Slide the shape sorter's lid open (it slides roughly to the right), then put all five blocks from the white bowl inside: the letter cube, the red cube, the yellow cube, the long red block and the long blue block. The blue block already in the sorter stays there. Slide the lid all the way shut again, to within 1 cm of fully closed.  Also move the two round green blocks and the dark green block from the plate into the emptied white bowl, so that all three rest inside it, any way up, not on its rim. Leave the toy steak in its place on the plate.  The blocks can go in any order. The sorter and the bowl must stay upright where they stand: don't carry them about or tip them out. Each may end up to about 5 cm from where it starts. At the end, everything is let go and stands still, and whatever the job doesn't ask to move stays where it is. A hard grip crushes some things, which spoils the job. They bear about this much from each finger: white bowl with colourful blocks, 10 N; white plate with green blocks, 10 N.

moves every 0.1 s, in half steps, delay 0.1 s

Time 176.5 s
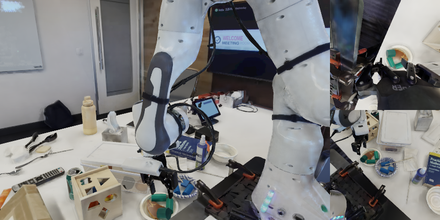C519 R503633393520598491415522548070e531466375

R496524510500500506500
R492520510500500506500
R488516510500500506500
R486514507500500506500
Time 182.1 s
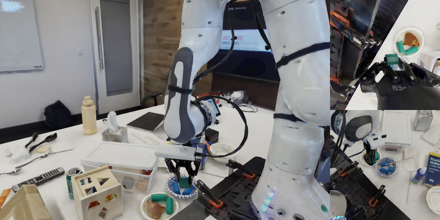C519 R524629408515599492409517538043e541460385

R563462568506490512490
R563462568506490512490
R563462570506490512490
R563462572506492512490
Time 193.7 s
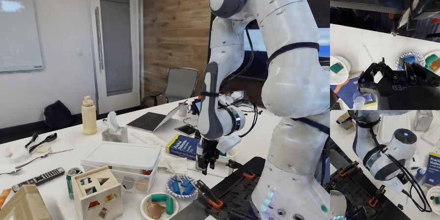C519 R552638438504600499430502428056e557470415

R444478446497472482500
R438478446495472482500
R436478446495472482500
R436480452493474482500
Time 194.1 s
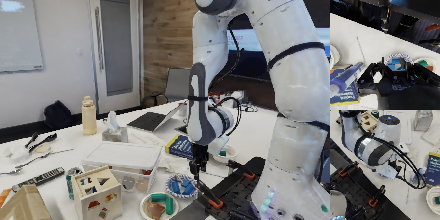C519 R542638429514599500445507417061e543469404

R430480451493474482505
R428482451491474482505
R428482453491474482500
R428482453491474482500
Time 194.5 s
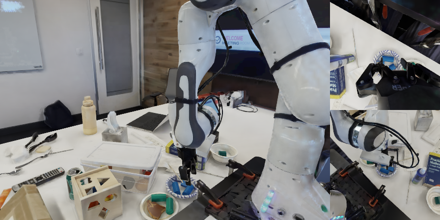C519 R531637421523597500459509409066e534468391

R426484453489474480500
R430484455489474480500
R428490455487472479506
R430496455485472479506
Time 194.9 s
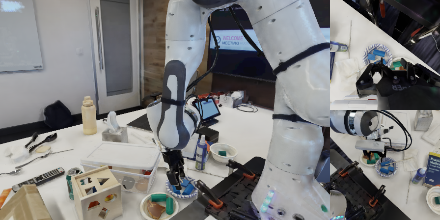C519 R520635414532595499474508404066e530468383

R436502458485474481505
R457506472489480486500
R469518481490486490500
R479526485492490492500
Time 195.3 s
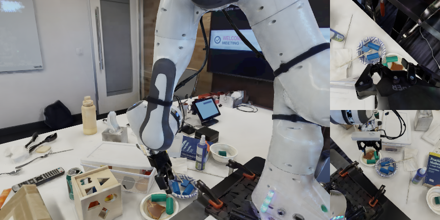C519 R511635408539592499485506401072e528470380

R480530487492492494500
R481528485492494494500
R483524485492494496500
R485520485494496496500
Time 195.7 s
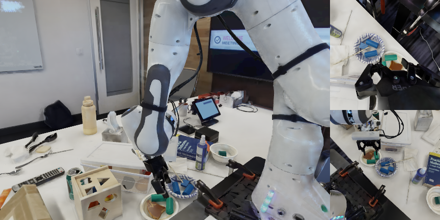C519 R508638407541591500488505401072e524473380

R485518485494496496500
R485516485494496496500
R485516485494496496500
R489512486494498496500
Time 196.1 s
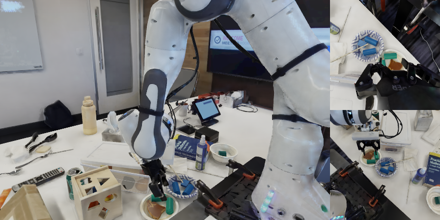C519 R506641406541591500489505401072e522476380

R492508488494498496500
R496504488494500496500
R498500490494500498500
R498500488494500498500
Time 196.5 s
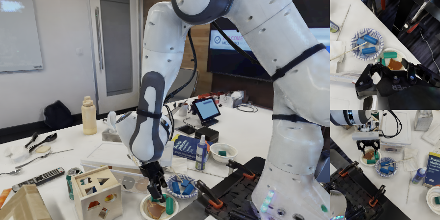C519 R505642406542591500490505401072e521477380

R498498488494500498500
R498498490494500498500
R498500494
hold
